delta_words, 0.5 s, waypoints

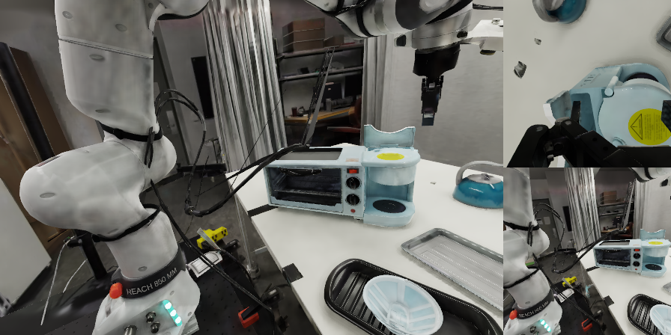R 434 119 533, 19 95 23, -60 30 -74, 79. Camera 426, -5 32 95, 99 16 0

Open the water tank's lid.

R right 1 up 1 away 1 tipaway 0 open 9
